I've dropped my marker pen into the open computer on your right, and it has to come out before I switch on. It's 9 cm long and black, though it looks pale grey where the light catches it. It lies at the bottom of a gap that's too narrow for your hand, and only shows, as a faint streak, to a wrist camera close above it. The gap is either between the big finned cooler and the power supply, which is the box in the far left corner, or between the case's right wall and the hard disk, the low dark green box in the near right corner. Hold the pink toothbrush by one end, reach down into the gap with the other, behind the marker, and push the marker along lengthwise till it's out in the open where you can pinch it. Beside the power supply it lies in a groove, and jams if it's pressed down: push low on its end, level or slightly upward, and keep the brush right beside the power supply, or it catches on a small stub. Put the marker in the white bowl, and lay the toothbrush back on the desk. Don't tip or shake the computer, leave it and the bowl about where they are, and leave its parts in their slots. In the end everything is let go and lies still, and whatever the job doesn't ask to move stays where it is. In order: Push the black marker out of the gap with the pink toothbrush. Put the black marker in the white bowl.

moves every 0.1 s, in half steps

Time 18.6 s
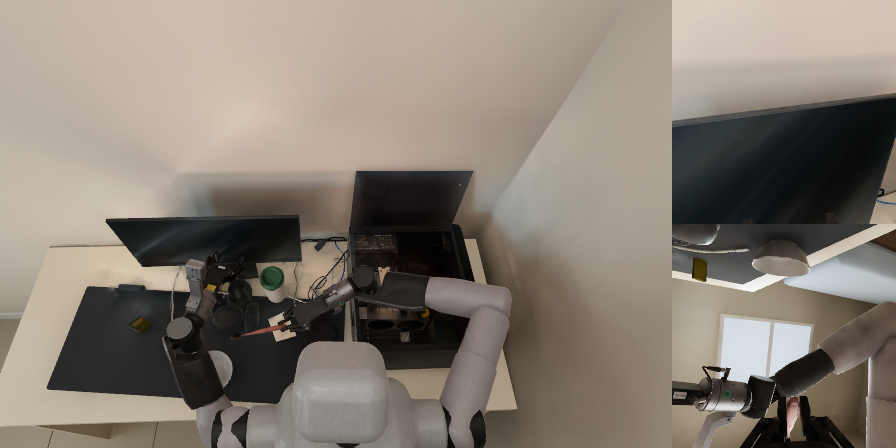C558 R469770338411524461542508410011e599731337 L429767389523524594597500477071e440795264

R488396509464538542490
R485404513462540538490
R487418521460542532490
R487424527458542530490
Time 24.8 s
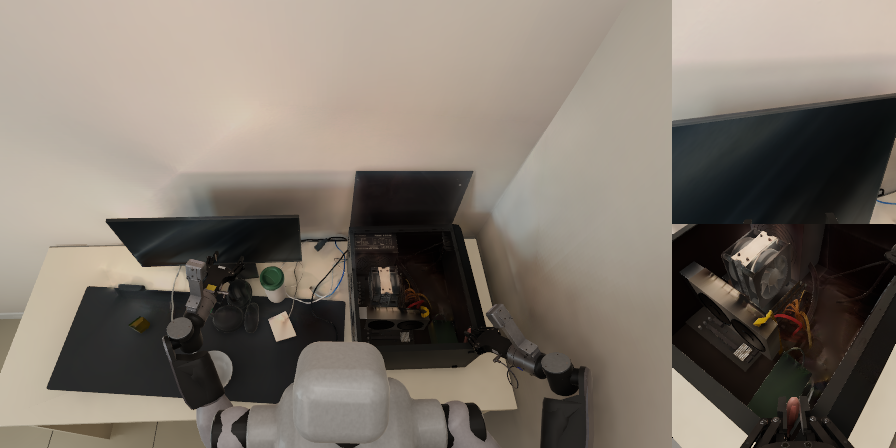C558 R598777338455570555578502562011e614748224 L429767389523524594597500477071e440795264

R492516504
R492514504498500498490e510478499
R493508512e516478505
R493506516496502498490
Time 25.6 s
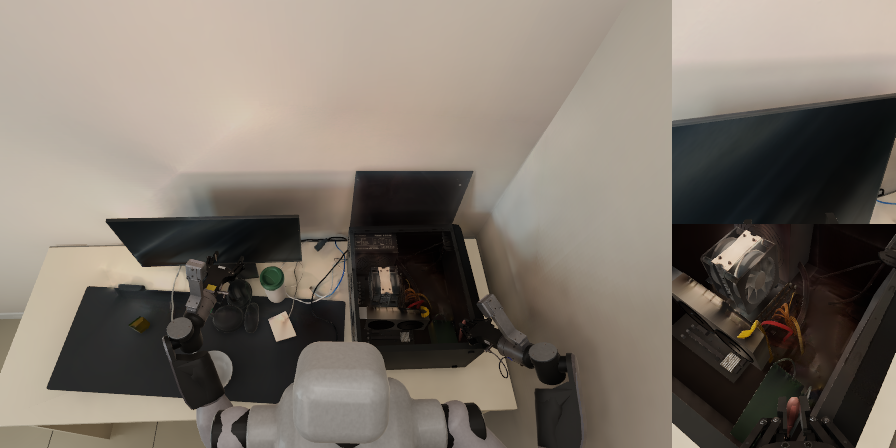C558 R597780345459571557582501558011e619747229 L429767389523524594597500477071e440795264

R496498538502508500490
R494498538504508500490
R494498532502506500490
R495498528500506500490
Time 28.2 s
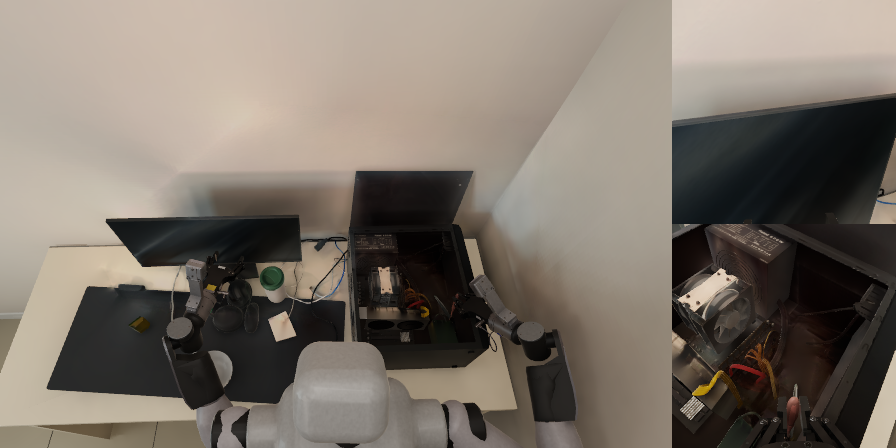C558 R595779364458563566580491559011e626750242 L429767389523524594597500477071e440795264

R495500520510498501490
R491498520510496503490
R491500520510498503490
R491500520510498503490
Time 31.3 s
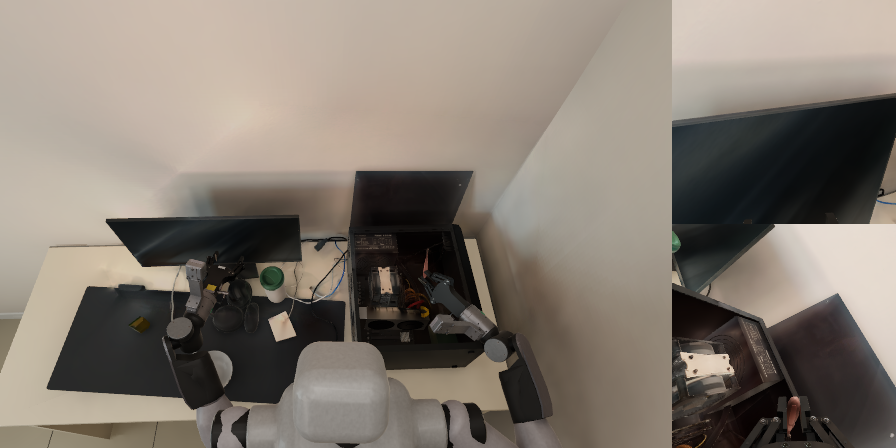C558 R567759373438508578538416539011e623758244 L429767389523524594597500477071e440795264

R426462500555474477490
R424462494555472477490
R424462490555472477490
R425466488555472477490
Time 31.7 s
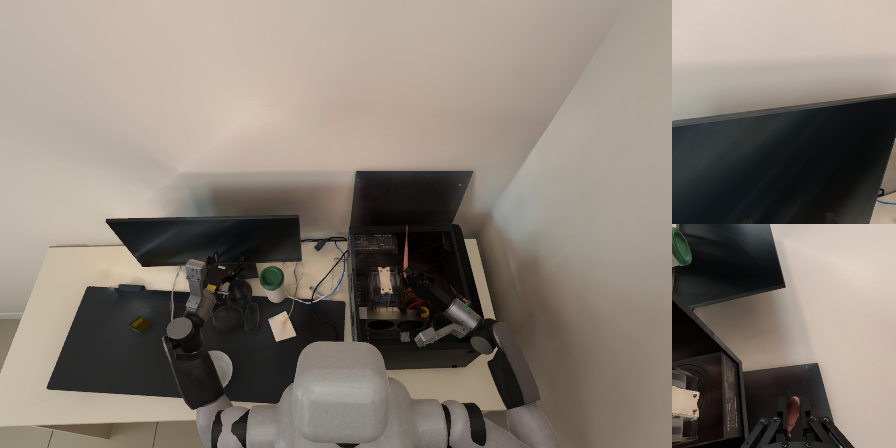C558 R552752372424491564517402507011e625763254 L429767389523524594597500477071e440795264

R421468486553468475490
R421468484553468475490
R421472484553466475490
R419476482551466475490
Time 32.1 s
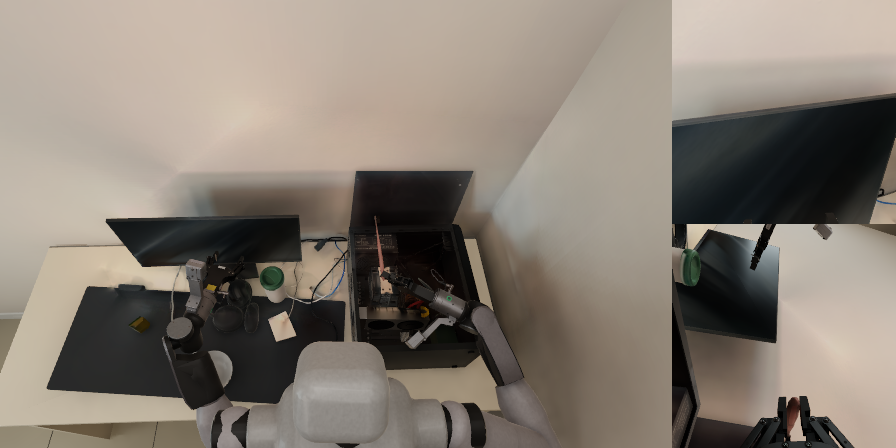C558 R535749367409488540500404471011e624768269 L429767389523524594597500477071e440795264

R419478482551466473490
R417478478551464473490
R419484478549462472490e490490608
R419488476549462472490e492472612
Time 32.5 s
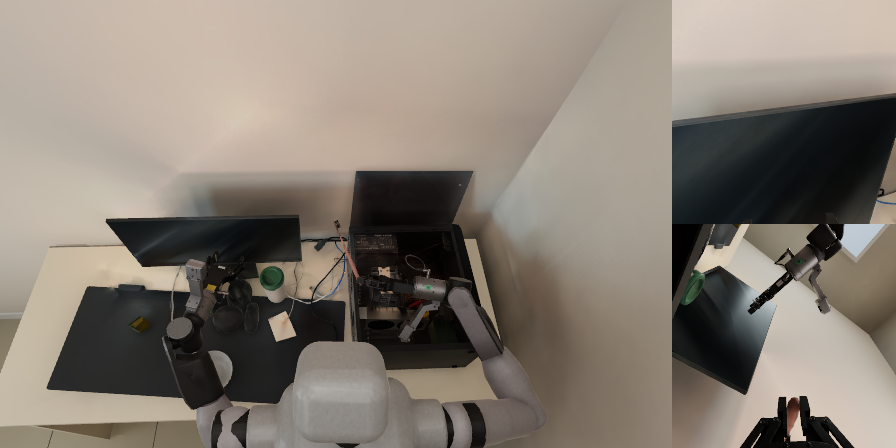C558 R519747362401499512493421439011e621769289 L429767389523524594597500477071e440795264

R421498474550462468490
R423500472548460468490
R425502470546460468490e476448609
R427508470546460468490e479430605
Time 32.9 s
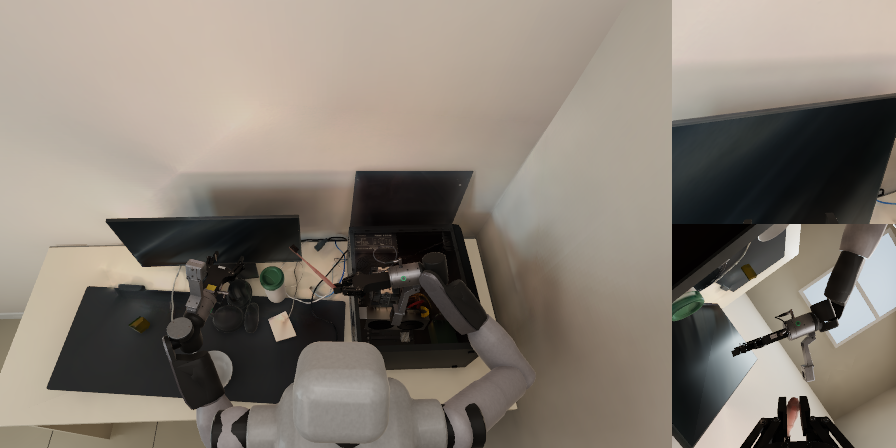C558 R504750356403523488498447415011e616762310 L429767389523524594597500477071e440795264

R435518473546460466490
R437522473546460466490
R439530471544458466490
R441536471544458466490e446408583
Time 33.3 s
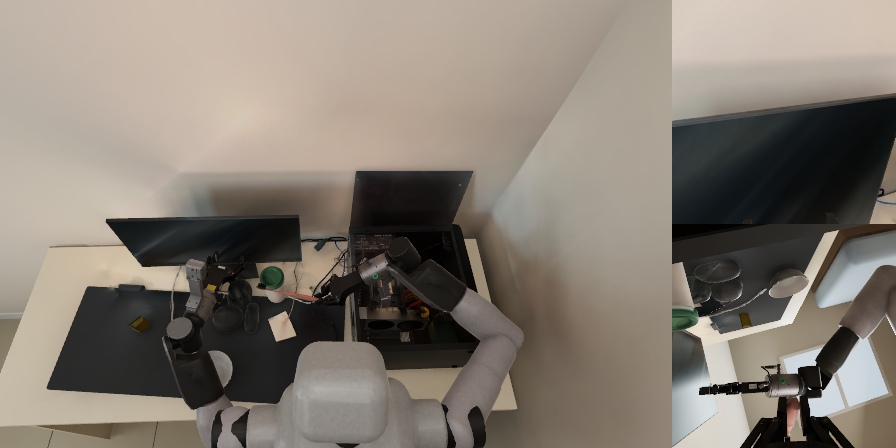C558 R492758351419551473515474405011e607749327 L429767389523524594597500477071e440795264

R443546473544458466490e442400575
R449556477544456464490
R449568477542456468490
R447576477538456470490
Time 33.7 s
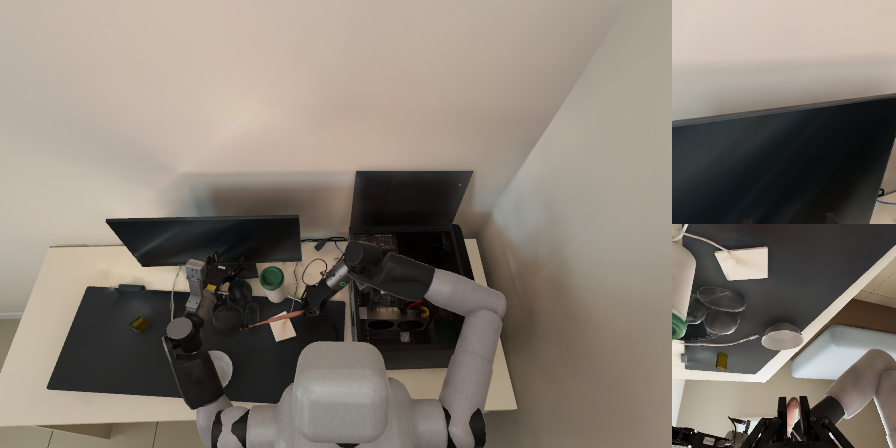C558 R482771346442576471540496408011e593734340 L429767389523524594597500477071e440795264

R445594477531460476490e408432537
R439604481527462479490e402440529
R455626486519470483490
R459636482511476489490
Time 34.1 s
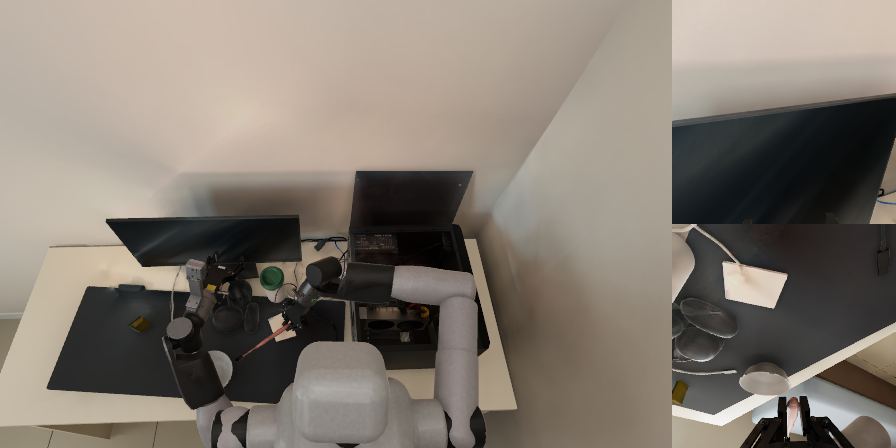C558 R471793343459587474561505421011e576727345 L429767389523524594597500477071e440795264

R475644473498484494490e438524505
R482642463494486496490e444524501
R496628468494488498490
R494612458490488501490
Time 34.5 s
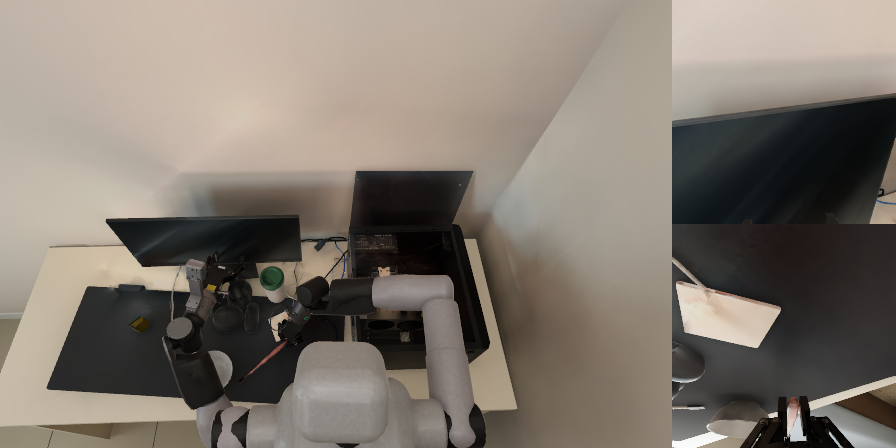C558 R467819337462587467568502427011e566734345 L429767389523524594597500477071e440795264

R497586472492494502490e468520496
R499564486e468498498
R504542504
R504530502
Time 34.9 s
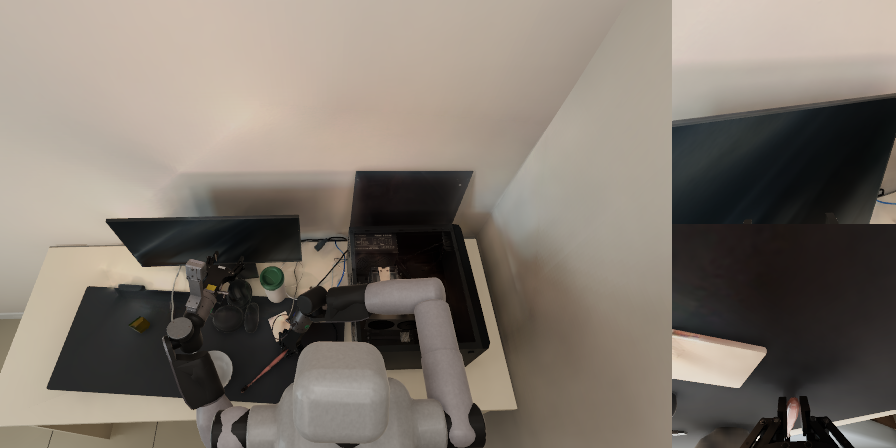C558 R467830335462585464569500428011e561736345 L429767389523524594597500477071e440795264

R500518498e482486501
R500512498e482478501
R502504504502498498514
hold
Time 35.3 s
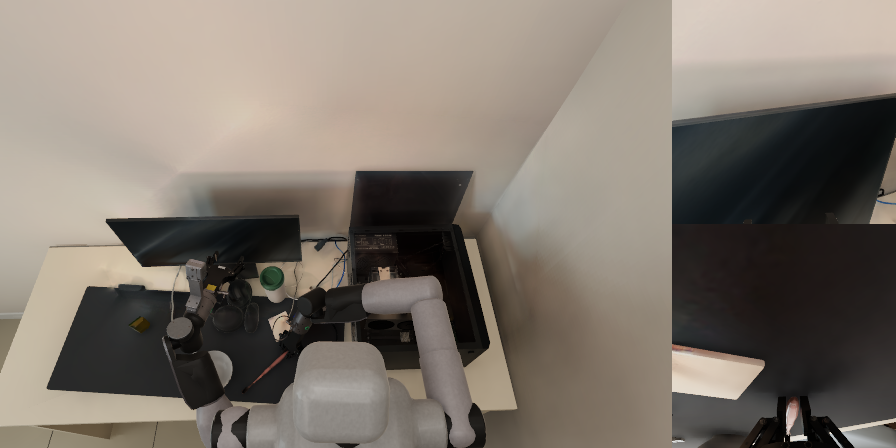C558 R467832335463585464569500428017e559734345 L429767389523524594597500477071e440795264

R500496500500500500508
R500492498
R500494498e496484502
Re494486502
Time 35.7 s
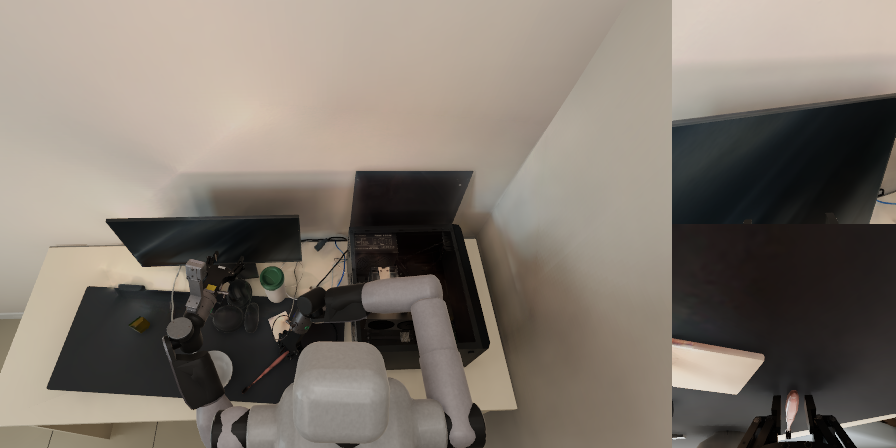C558 R467831334462585464569500427021e559733345 L429767389523524594597500477071e440795264

hold
hold
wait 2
R502472502
R506444506502502498500
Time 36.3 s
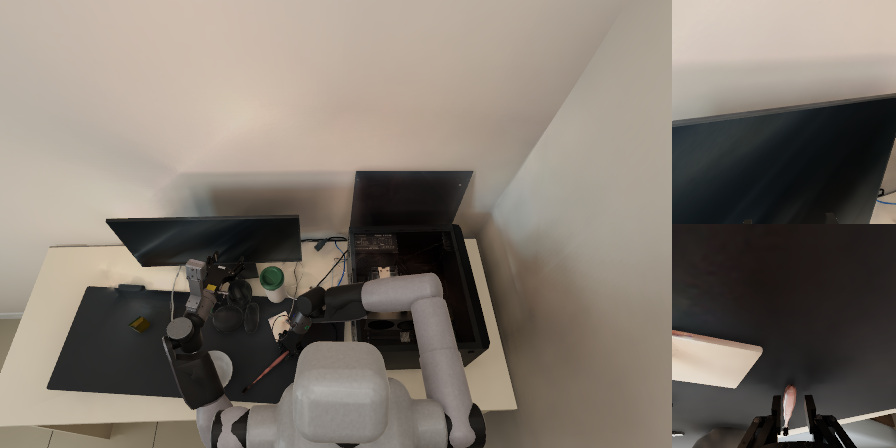C558 R467828334463586464569499428021e559730345 L429767389523524594597500477071e440795264

R505418524508506498500
R502406532512508497500
R502396542516514497500
R502390548518518497500
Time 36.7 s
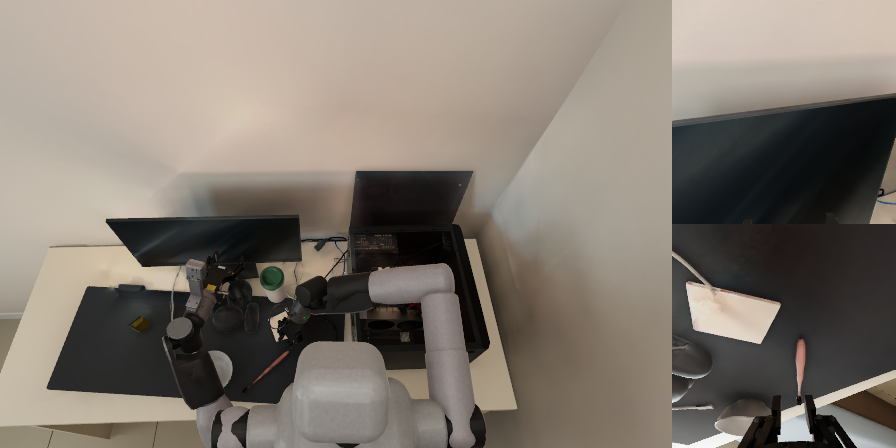C558 R468810340463589474563503422021e564717345 L429767389523524594597500477071e440795264

R513390557518524495500
R521392561518528495500
R541400566514534495500
R555408569512540495500
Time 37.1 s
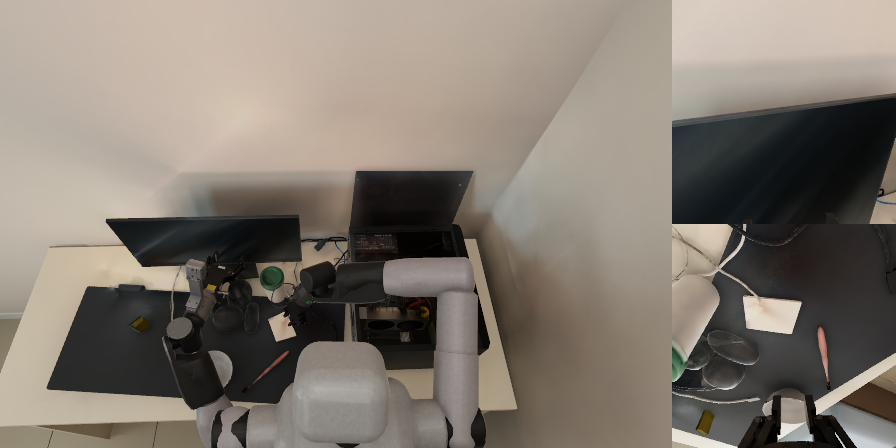C558 R474790352464593491545509411021e572705342 L429767389523524594597500477071e440795264

R572420576510546495500
R582426574508548494500
R596436577506550496500
R602440577504550498500
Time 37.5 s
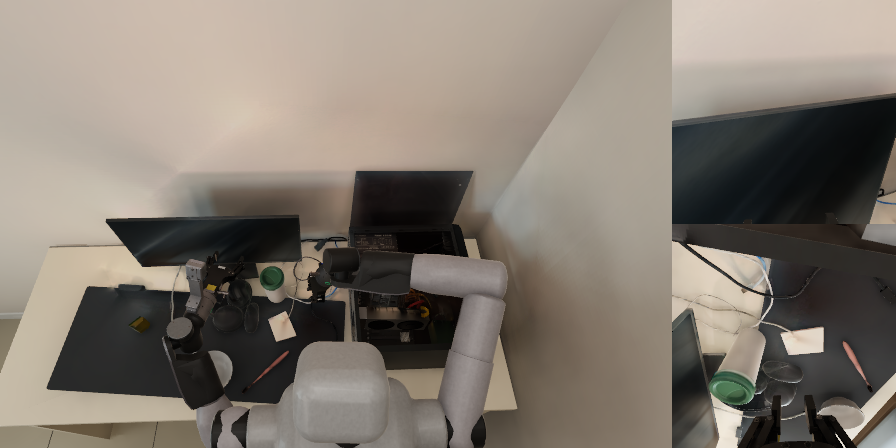C558 R491777366468594508512512402021e585698337 L429767389523524594597500477071e440795264

R612452576502550500500
R616458574502552500500e572474458
R625468570500552502500e568474453
R632472573502552500500
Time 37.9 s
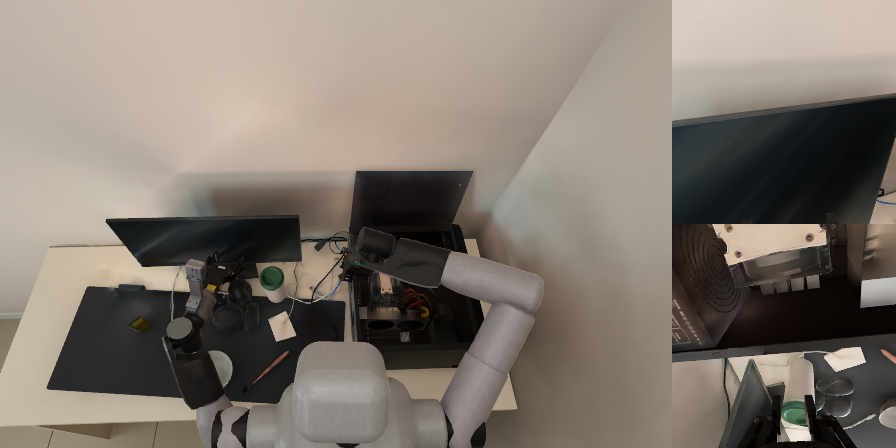C558 R514770381472594519477512404021e599695330 L429767389523524594597500477071e440795264

R635482565500552502500
R631490559500552504500
R632502551498552504505e552500457
R628512543496550504505e542494460
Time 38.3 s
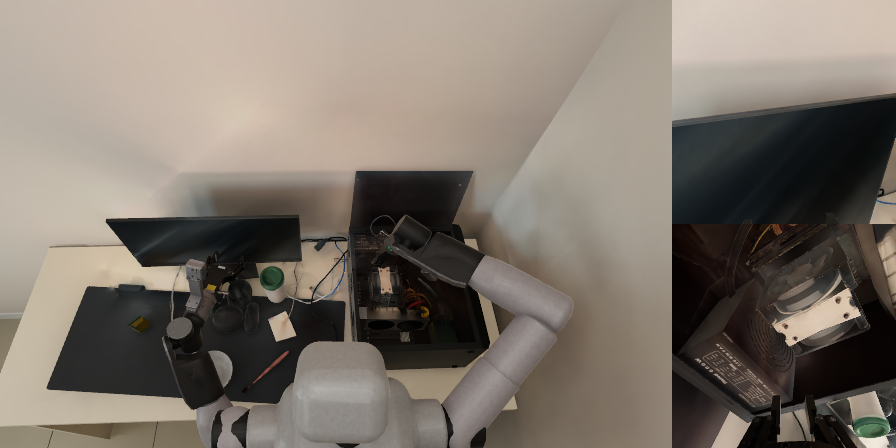C558 R540769391479594526444510418024e611697322 L429767389523524594597500477071e440795264

R630520539496550500506
R625530528494548500500
R613550516488544497500
R604564507486542495500e506498492
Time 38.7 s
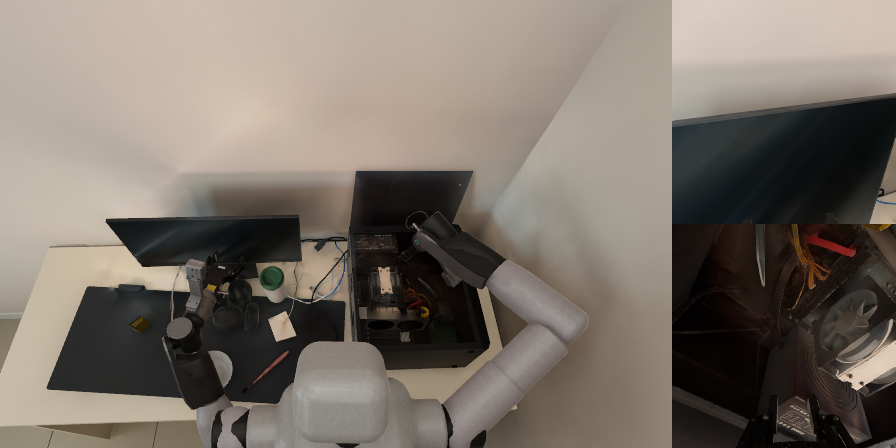C558 R563776396488596527420507440028e617700318 L429767389523524594597500477071e440795264

R590584495482540493500e496496504
R585592490482536491500
R569606479479532489505
R564616469477532489505
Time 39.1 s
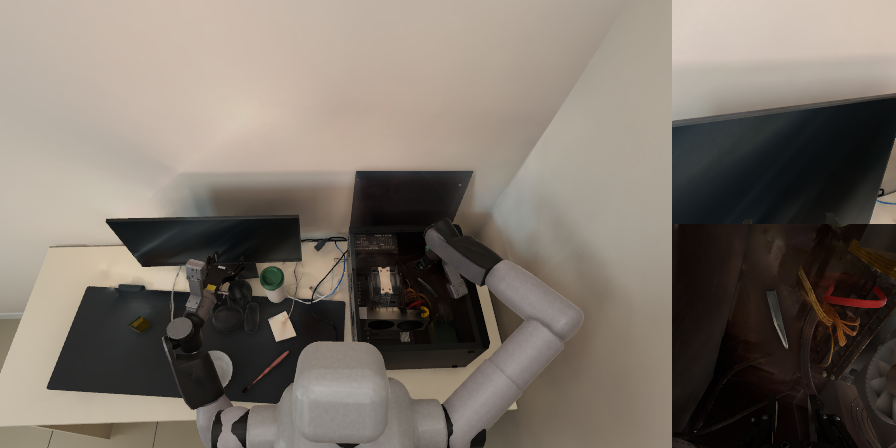C558 R578795394499599515408505462030e615701321 L429767389523524594597500477071e440795264

R556616463477530487500
R554616457477530485500e486554535
R531570474485516489500e495544520
R507528488494504498500
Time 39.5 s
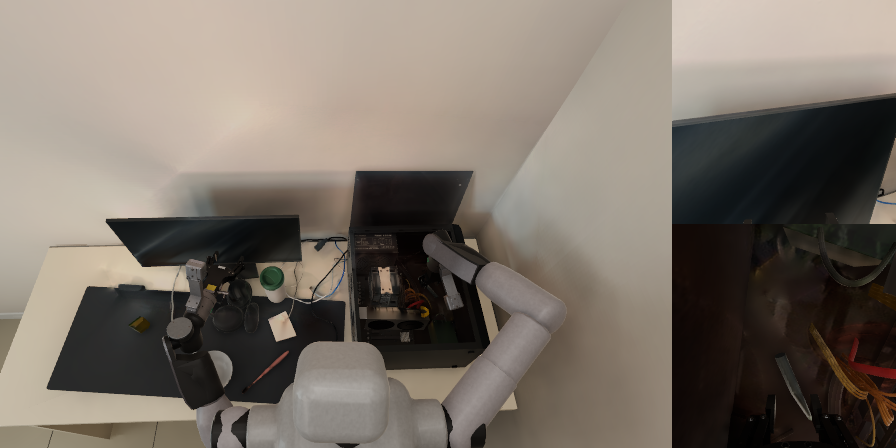C558 R586812388509600503403509476032e612708326 L429767389523524594597500477071e440795264

hold
hold
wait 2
R502516496
R504530494
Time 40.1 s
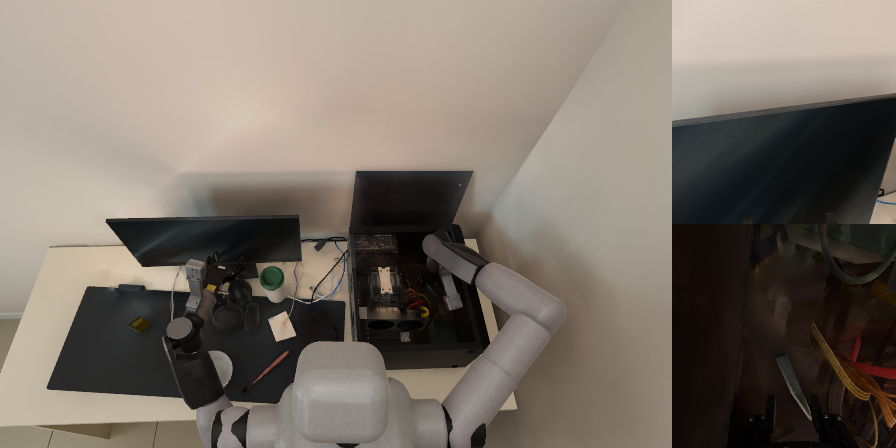C558 R586814388509600503403509476032e613709326 L429767389523524594597500477071e440795264

R502536492
R502534494e508534502
R502526498e508532500
R500520496
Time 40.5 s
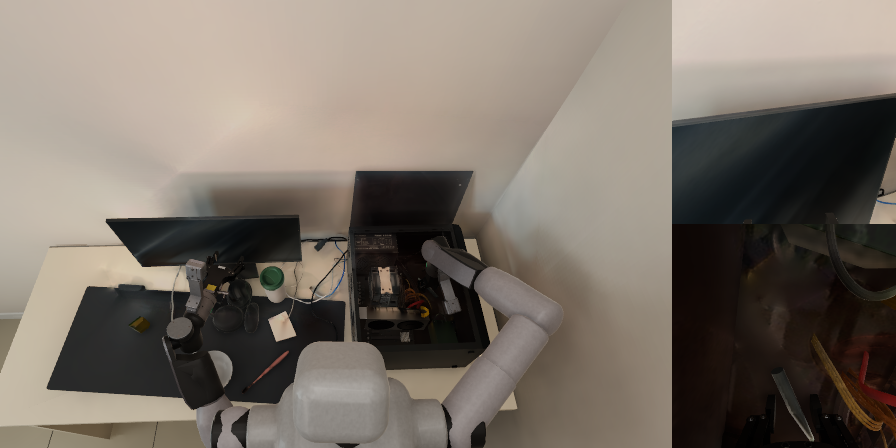C558 R587820387509600503403509476032e614714327 L429767389523524594597500477071e440795264

R500512498498502500494
R502508500498500500494
R502510498500500500486
R504510498500500498490
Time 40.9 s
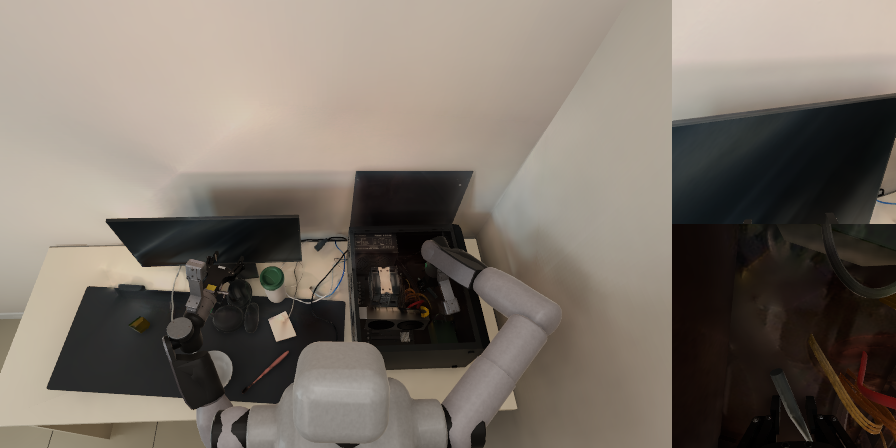C558 R586821388507600503403508476021e614715327 L429767389523524594597500477071e440795264

R506508496500500498477
R506506496498500498482
R504504498498500500490
R504504498498500500490
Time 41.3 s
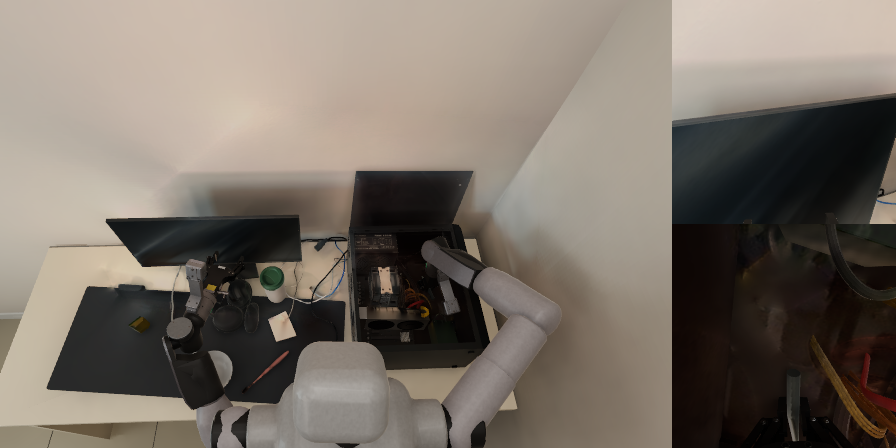C558 R586821388508600503403508477011e613715327 L429767389523524594597500477071e440795264

R504504496500500498490
R502496496
R502488498
R502476498
